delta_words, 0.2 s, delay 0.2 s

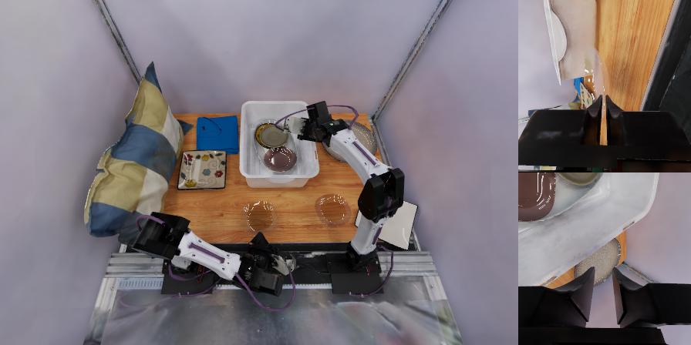R 236 758 650, -7 74 67, 16 -66 74, 32. L 13 860 245, 39 44 81, 8 86 -50, 3. Camera 963, 0 86 51, 100 -1 0

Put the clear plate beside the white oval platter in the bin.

R right 5 up 16 away 5 tipaway 3 cw 1 tipleft 1 open 1 L right 25 up 55 away 24 cw 6 tipleft 1 close 3
